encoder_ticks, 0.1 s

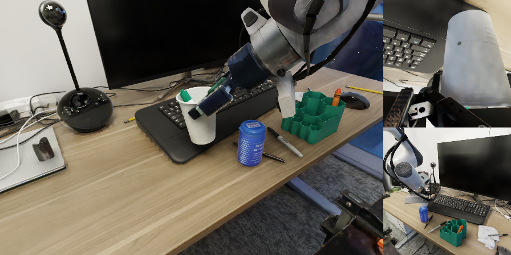R joints 28 34 -9 -114 125 157 -138, 639 234 136, 54 49 -68, -66 75 1, 83. Camera 252 455 368, 75 -39 -54, -48 -87 -4
2366,2439,1945,753,3469,3838,478,83

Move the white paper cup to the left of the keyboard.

2403,2472,1957,797,3507,3865,463,83
